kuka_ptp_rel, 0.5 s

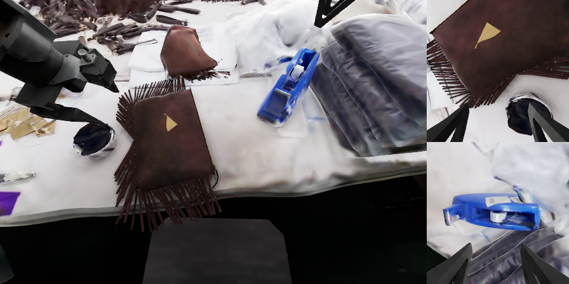R joints -120 39 116 -89 -111 14 77, 590 -183 202, 8 11 -99, 84 -54 1, 54. L joints 107 -67 -103 123 73 -43 -62, 427 228 116, 23 -23 -95, -94 18 -27, 67. Torso joints 160. Base. Camera 218 23 336, 52 1 -86, 2 -100 0

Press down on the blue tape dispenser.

R: GRIP(55.2)
L: PTP_REL {A1 -3.34, A2 7.57, A3 5.99, A4 1.86, A5 -10.90, A6 2.60, A7 4.96}
L: GRIP(35.9)
